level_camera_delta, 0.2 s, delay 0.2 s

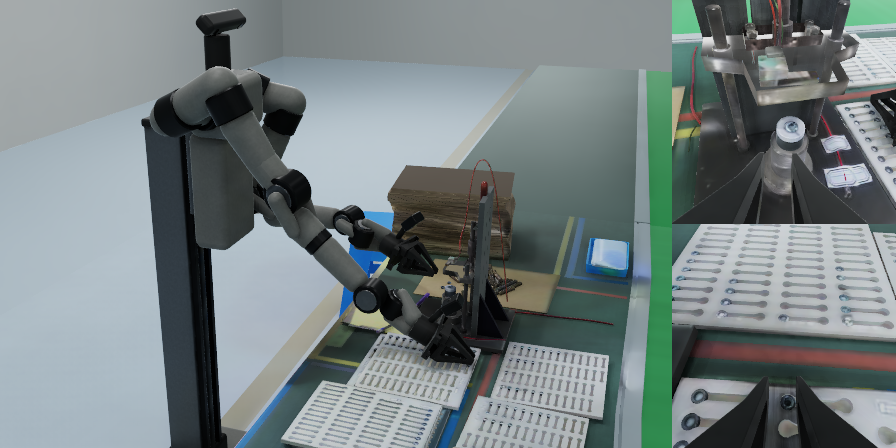R 281 839 1474, 85 46 -25, -27 0 -96, 17. L 225 742 1711, 78 34 -53, -56 -1 -83, 17. Base. Camera 868, 0 34 94, 100 0 0

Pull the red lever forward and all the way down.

R493475507498498492500 L519500579501491500501 B500500500
